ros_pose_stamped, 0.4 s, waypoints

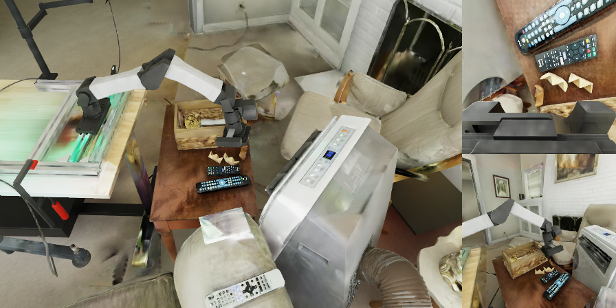R 565 -1 86, 18 -3 -98, -96 20 -18, 51. Camera 543 -869 943, -1 67 -74, 100 2 0
pose: {position: {x: 0.5647, y: -0.0013, z: 0.0856}, orientation: {x: -0.628, y: 0.773, z: -0.068, w: 0.061}}
gripper: {position: 0.0512}

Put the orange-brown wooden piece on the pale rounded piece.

pose: {position: {x: 0.5802, y: -0.0072, z: 0.0186}, orientation: {x: -0.629, y: 0.772, z: -0.068, w: 0.062}}
gripper: {position: 0.0622}
